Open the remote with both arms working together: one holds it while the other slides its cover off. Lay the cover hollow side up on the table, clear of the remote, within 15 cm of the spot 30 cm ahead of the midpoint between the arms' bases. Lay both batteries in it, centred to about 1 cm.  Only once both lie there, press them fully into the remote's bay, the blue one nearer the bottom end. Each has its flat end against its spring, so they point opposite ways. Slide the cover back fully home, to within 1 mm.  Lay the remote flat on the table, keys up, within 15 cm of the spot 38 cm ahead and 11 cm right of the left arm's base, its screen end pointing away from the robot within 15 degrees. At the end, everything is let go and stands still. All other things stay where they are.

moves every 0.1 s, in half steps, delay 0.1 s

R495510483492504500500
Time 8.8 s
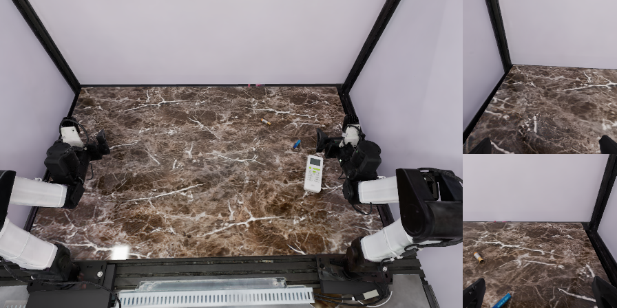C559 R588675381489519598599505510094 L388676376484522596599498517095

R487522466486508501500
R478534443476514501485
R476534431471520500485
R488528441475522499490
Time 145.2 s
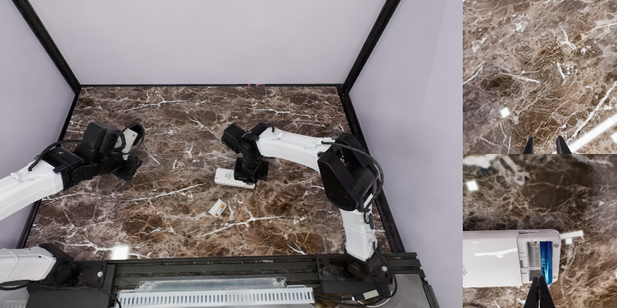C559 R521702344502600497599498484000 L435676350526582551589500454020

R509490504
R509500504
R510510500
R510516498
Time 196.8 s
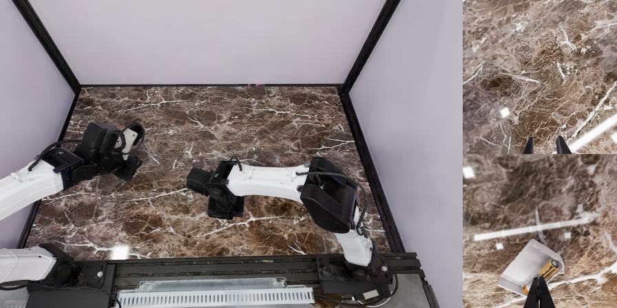C559 R502705316504600495599495487000 L435676350526582551589500454020

R480504520503502505500
R481504518503502505500
R485502515503500505500
R485504515503500505500
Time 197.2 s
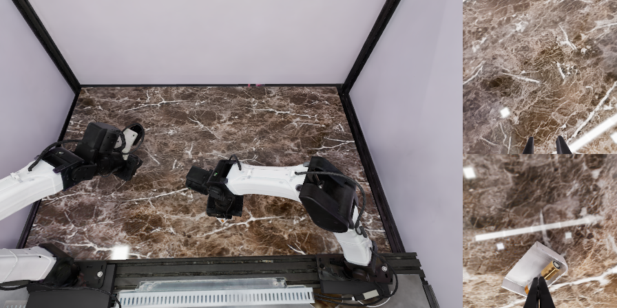C559 R502705316504600495599496487000 L435676350526582551589500454020

R485504515503500505500
R485502515503502505500
R485502515503502505500
R485502515503502505500
R485502515503502505500
R485502515503502505500
R484502513505500505500
R484502513505500505500
R484502513505500505500
R485502515505500505500
R483502516505500505500
R481502518505500505500
R481502518505502505500
R479502518505502505500
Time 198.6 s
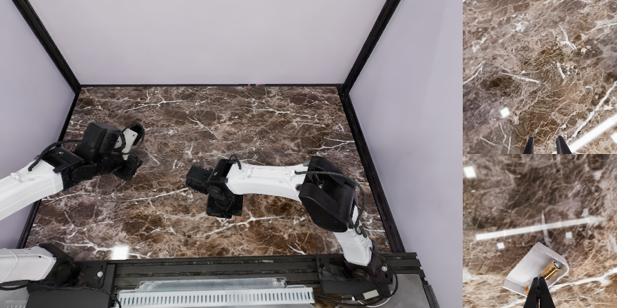C559 R501705317503600495599496487000 L435676350526582551589500454020

R483502518
R483498518
R483496516
R485494515
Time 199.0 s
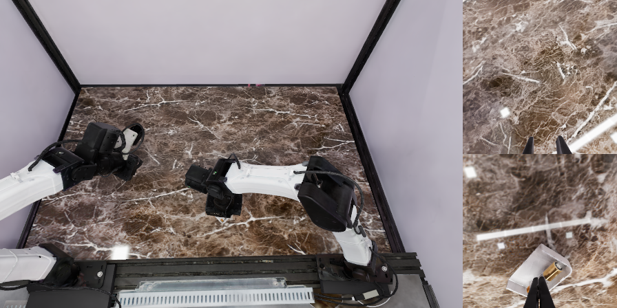C559 R501705317503600495599496487000 L435676350526582551589500454020

R488492513
R490490510
R493488507
R497484505
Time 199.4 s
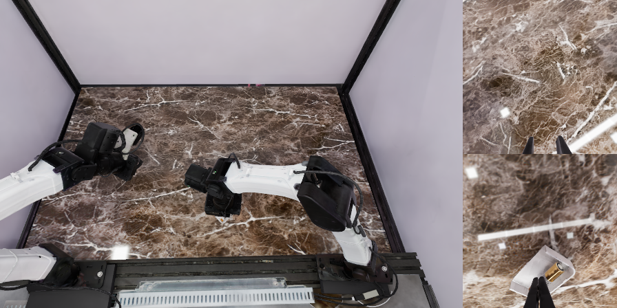C559 R500705318502600496599498487000 L435676350526582551589500454020

R502482502
R507476496
R508474498
R504472499
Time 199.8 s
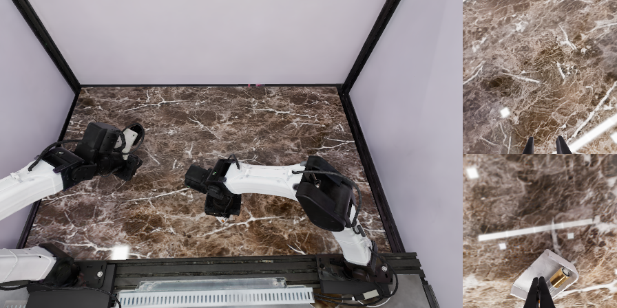C559 R501707317503600495599497487000 L435676350526582551589500454020

R500468502
R500468502
R500468502
R500468502
R498468502
R497470505
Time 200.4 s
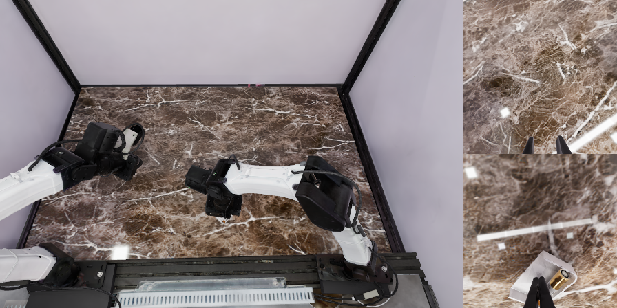C559 R500706318502600495599497487000 L435676350526582551589500454020

R499474504
R500484502
R504496499
R504502497
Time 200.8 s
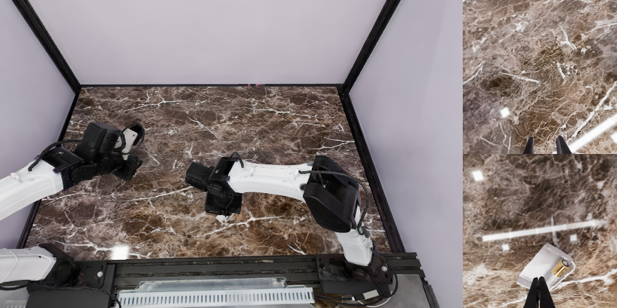C559 R500703318500600498599500486000 L435676350526582551589500454020

hold
hold
hold
hold
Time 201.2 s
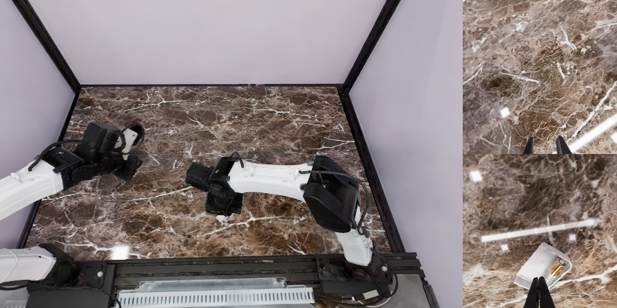C559 R501703318501600497599499486000 L435676350526582551589500454020

hold
R502502498
R507500495
R511500492
R516500489
R516496487
R513494485
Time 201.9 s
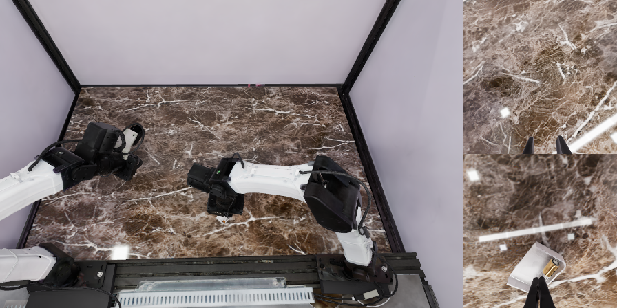C559 R503703317502600496599497486000 L435676350526582551589500454020

R506494491
R500496492
R495502495
R495506495
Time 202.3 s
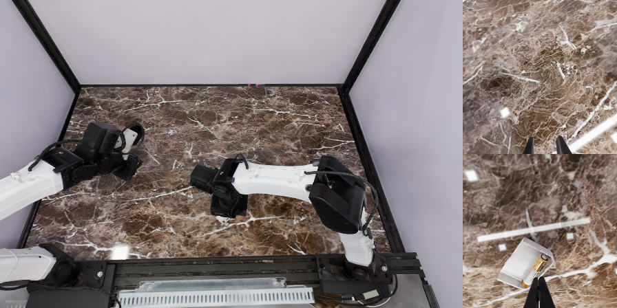C559 R504702316503600496599497485000 L435676350526582551589500454020

R495510495
R495512495
R495510495
R493508495
